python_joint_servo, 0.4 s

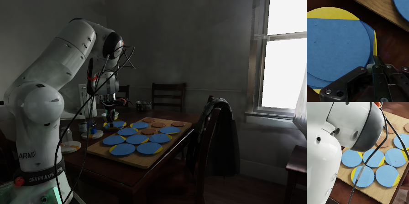R joints 3 41 39 -106 -35 134 -72, 495 398 40, -1 0 -100, -73 -68 1, 2. Camera -123 -622 437, 69 69 -21, 70 -71 -4
arm.servo_j([0.047, 0.720, 0.683, -1.843, -0.609, 2.341, -1.258])
arm.gripper.move(0.002)

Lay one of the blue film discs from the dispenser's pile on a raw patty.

arm.servo_j([0.074, 0.714, 0.670, -1.844, -0.595, 2.347, -1.111])
arm.gripper.move(0.000)
